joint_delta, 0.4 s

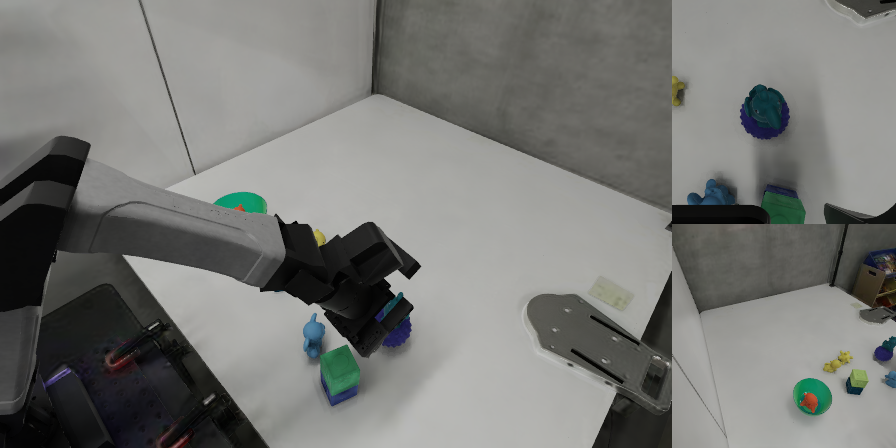R joints -29 120 85 -23 -10 -18, 427 -218 177, 54 -10 -84, -15 -99 2, 74. Camera 172 -414 721, 52 51 -69, 70 -71 0

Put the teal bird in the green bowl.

R505615732375394345501
